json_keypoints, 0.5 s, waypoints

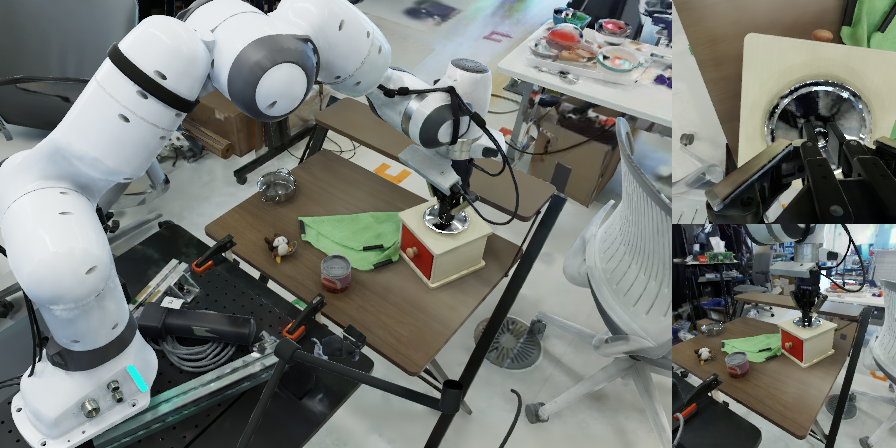R 689 -179 133, 0 -1 -100, 18 98 -1, 17. Camera -147 -630 939, 54 50 -67, 68 -73 0
{"arm": {"points": [688.2, -177.9, 253.4, 685.4, -197.2, 133.5, 692.2, -160.5, 133.3]}}

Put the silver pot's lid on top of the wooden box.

{"arm": {"points": [691.0, -177.7, 252.2, 688.9, -188.1, 132.2, 692.8, -168.1, 132.1]}}
